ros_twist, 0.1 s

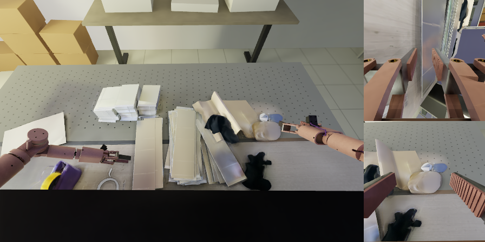R 447 -446 209, 73 3 -69, 1 -100 -3, 81. L 351 253 41, 9 -84 -53, 6 -53 85, 25. Base. Head 0 57. Camera 63 0 807, 55 0 -84, 0 -100 0

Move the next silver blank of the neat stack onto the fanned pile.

right_twist: {linear: {x: 0.000, y: 0.000, z: 0.000}, angular: {x: 0.00, y: 0.00, z: 0.00}}
right_gripper: {position: 0.081}
left_twist: {linear: {x: 0.006, y: -0.045, z: -0.019}, angular: {x: 0.00, y: 0.00, z: 0.00}}
left_gripper: {position: 0.025}
cmd_vel: {linear: {x: 0.000, y: 0.000}, angular: {z: 0.00}}
head: {pan: 0.00, tilt: 0.00}
